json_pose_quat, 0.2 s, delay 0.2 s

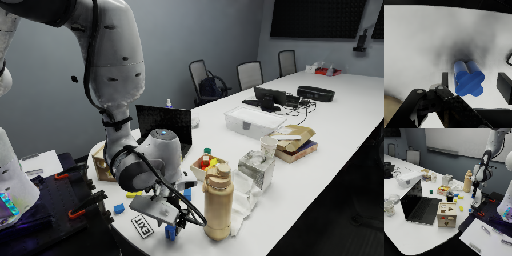R 355 -245 43, -3 1 -100, -43 90 2, 65. Camera 118 -656 629, 58 69 -44, 76 -64 -2
{"arm": {"position": [0.355, -0.245, 0.043], "rotation": [0.012, 0.222, -0.975, -0.006], "gripper": 0.065}}

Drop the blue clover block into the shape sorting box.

{"arm": {"position": [0.363, -0.248, 0.033], "rotation": [0.003, 0.218, -0.976, 0.000], "gripper": 0.024}}
